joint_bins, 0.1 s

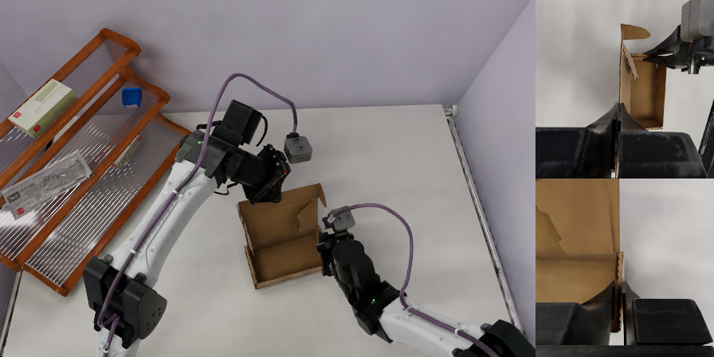R joints 32 90 29 29 15 8, 339 -138 46, 83 22 -51, 26 -96 1, 10. L joints -30 133 135 -64 36 31, 403 -31 175, 2 -71 -71, -95 -24 21, 1. Camera 58 13 918, 46 -3 -89, -4 -100 1

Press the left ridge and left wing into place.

128 128 128 128 128 128 22 128 128 128 128 128 128 0
